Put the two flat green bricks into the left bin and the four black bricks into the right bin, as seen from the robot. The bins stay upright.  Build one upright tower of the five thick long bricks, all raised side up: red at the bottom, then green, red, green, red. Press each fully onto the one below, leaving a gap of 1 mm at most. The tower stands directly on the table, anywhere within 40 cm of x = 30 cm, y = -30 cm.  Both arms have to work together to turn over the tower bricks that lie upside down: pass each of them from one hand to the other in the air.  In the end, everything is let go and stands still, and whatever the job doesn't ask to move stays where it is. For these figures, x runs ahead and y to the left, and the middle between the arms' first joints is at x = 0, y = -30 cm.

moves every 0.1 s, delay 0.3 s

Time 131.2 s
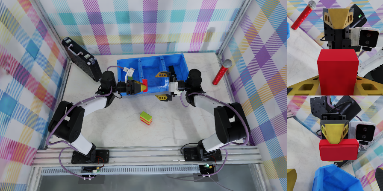C561 R513682361400501499499432573094 L502683361600502503503428431031

L500497499
L500497499
L500497499
R489497502500498501500 L500497500
R477496503500497501500 L499497500
R467496504499497501500 L499497500
R463496503 L499498500
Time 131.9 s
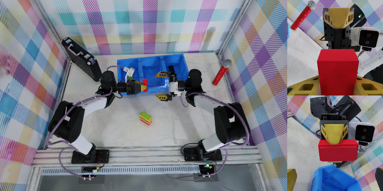C561 R513681361400500499499430572094 L502683361600501503503428431031

R470497505 L499498500
R475498507498504501500 L499498500
R485499509498505500500 L499498500
R492500510498505500500 L499498500
R496499509499505500500 L499498500
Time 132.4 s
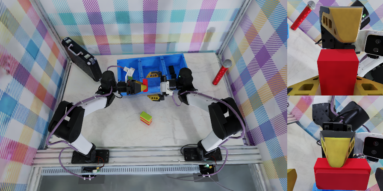C561 R501680359400500491494430571094 L502683361600501503503428431031

R497500508498504500500
R497500507498504500500
R497500506498503500500
R497500506498503500500
R497500506499503500500
